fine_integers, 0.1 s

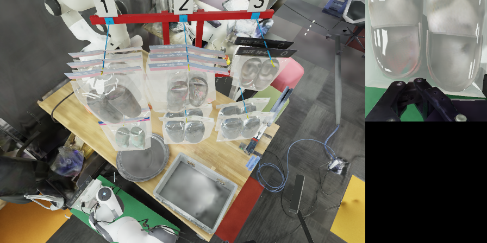R 612 540 -101, 21 25 -94, 77 -64 0, 67. Camera 190 140 1439, 49 -12 -86, -22 -98 1
61240,53991,-10149,-26881,-12511,-4517,6721

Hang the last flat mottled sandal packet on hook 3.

61228,53982,-10171,-26899,-12502,-4512,2676
